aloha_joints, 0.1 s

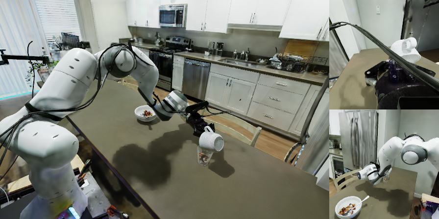R joints 20 48 -24 -94 -59 98 -41, 593 -247 133, -23 -96 -14, -97 24 -3, 9. Camera 6 -500 617, 62 62 -49, 72 -70 2
[0.357, 0.835, -0.419, -1.642, -1.032, 1.711, -0.721, 0.10]

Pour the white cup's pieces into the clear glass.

[0.358, 0.841, -0.419, -1.637, -1.036, 1.698, -0.721, 0.00]
